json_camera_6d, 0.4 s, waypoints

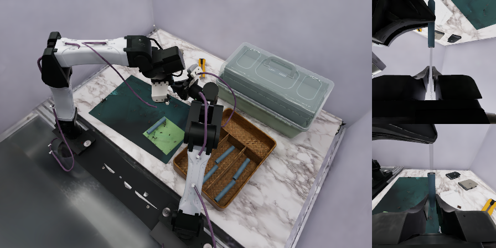R -48 -168 914, -81 -56 20, 58 -70 41, 17. L -76 -229 821, 18 -15 97, -98 6 19, 6. Camera 831, 0 -52 -85
{"right": {"position": [-0.048, -0.168, 0.914], "rotation": [0.087, -0.445, -0.891, 0.584, -0.702, 0.407], "gripper": 0.017}, "left": {"position": [-0.076, -0.229, 0.821], "rotation": [0.087, 0.987, 0.132, -0.980, 0.061, 0.187], "gripper": 0.006}}

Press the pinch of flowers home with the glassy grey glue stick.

{"right": {"position": [-0.048, -0.168, 0.914], "rotation": [0.087, -0.447, -0.890, 0.584, -0.701, 0.409], "gripper": 0.009}, "left": {"position": [-0.073, -0.220, 0.833], "rotation": [0.092, 0.987, 0.132, -0.980, 0.066, 0.189], "gripper": 0.000}}
